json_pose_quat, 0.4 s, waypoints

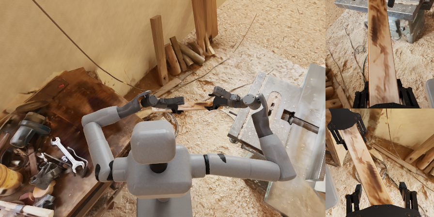R 392 -301 241, 46 64 -62, 88 -40 25, 72. L 403 -145 173, 19 -75 -63, -95 1 -30, 50. Camera -184 -20 1183, 50 -1 -87, -5 -100 -2
{"right": {"position": [0.392, -0.301, 0.241], "rotation": [0.131, -0.724, -0.533, -0.417], "gripper": 0.072}, "left": {"position": [0.403, -0.145, 0.173], "rotation": [0.191, 0.590, -0.685, 0.382], "gripper": 0.050}}

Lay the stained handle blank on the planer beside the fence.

{"right": {"position": [0.393, -0.211, 0.207], "rotation": [0.186, -0.599, -0.680, -0.379]}, "left": {"gripper": 0.009}}
